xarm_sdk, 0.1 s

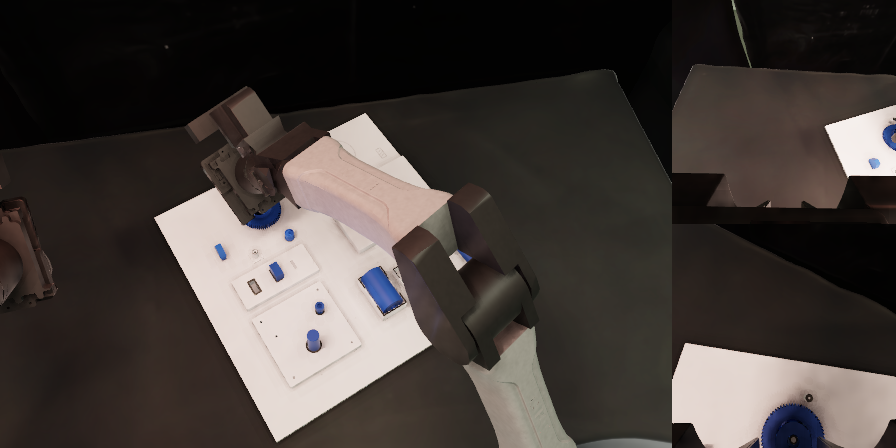R 473 -1 46, 53 27 -80, 46 -89 1, 49. L 339 246 220, 75 1 -66, 0 -100 -1, 27. Camera -4 -3 809, 47 -12 -87, -25 -97 0
right.set_servo_cartesian([473.1, -1.4, 46.5, 179.5, -36.5, 27.9])
right.set_gripper_position(568)
left.set_servo_cartesian([339.3, 246.0, 219.8, -178.9, -48.7, -1.0])
left.set_gripper_position(305)

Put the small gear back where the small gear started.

right.set_servo_cartesian([475.4, -5.2, 33.9, 179.8, -36.2, 27.3])
right.set_gripper_position(565)
left.set_servo_cartesian([339.5, 246.0, 220.0, -178.9, -48.7, -1.0])
left.set_gripper_position(301)
